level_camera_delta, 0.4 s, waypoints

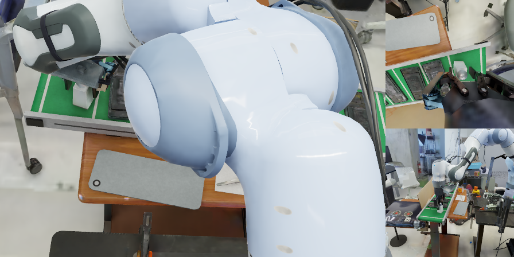R -112 808 627, 0 100 0, -97 0 25, 56. Camera 893, 13 82 56, 99 -15 0

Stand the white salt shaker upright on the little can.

R501500497500500500501
